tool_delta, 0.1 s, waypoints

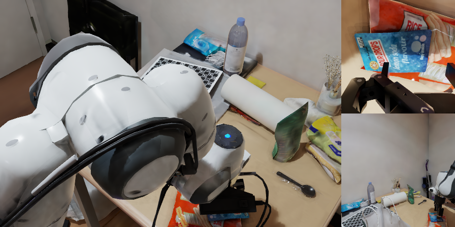R 128 900 523, 3 99 13, -100 3 -4, 81. Camera 971, 0 72 70, 100 0 0

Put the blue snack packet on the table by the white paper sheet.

R493478492504505547507
